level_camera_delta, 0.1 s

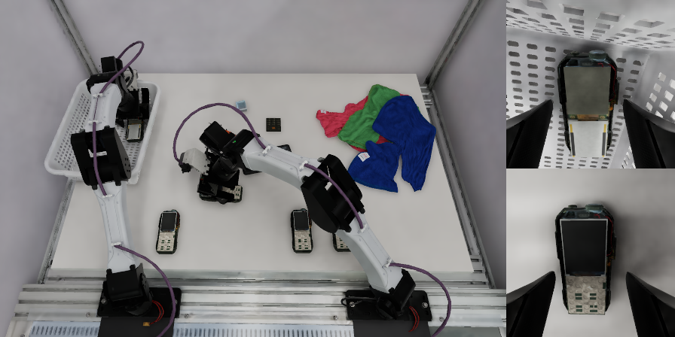R -99 939 484, -44 90 2, 9 2 100, 74. L -392 943 729, -3 92 39, 100 0 8, 74. Camera 964, -1 86 50, 100 1 0

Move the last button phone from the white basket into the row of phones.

R498503496501499501501 L501490505505500501501
